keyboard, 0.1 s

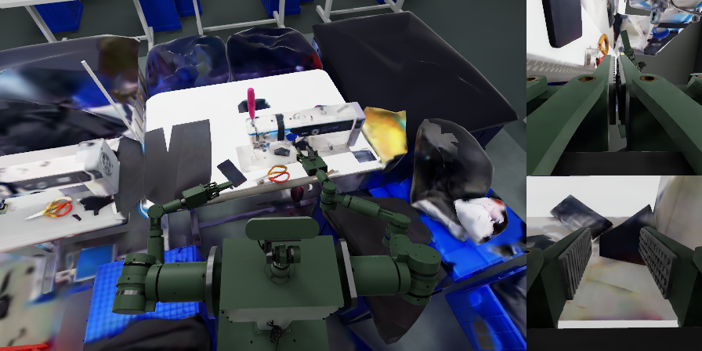R 202 1138 913, -22 37 90, 97 0 24, 42. L -167 1109 683, 85 15 50, 8 -98 15, 1. Camera 1182, 0 83 55, 100 1 0

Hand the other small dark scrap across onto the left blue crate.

R> z3 L> a4 f1 s4 q1 j1 x1
